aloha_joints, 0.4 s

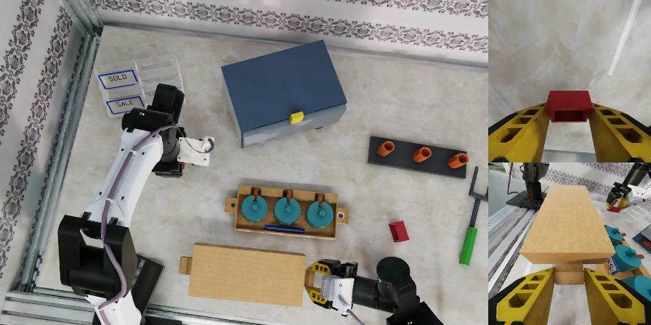R joints 31 71 14 18 -47 -42, 165 -67 77, 9 90 -43, 98 0 19, 36. L joints -4 118 93 -63 1 81, 397 277 60, 2 0 -100, -100 -9 -2, 46. Camera 188 83 946, 24 3 -97, 13 -99 0
[-0.076, 2.066, 1.625, -1.104, 0.017, 1.421, 0.49, 0.541, 1.239, 0.238, 0.321, -0.825, -0.730, 0.38]

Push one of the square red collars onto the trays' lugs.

[0.002, 1.916, 1.463, -0.983, 0.347, 1.491, 0.00, 0.278, 1.320, 0.564, -0.269, -1.024, -1.142, 0.00]
